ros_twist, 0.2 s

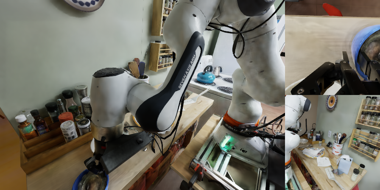R 260 560 55, 0 13 -99, -1 99 13, 26. Camera 21 644 473, 62 -63 -46, -70 -72 4

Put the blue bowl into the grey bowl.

twist: {linear: {x: -0.001, y: 0.000, z: 0.002}, angular: {x: 0.01, y: -0.01, z: 0.00}}
gripper: {position: 0.026}
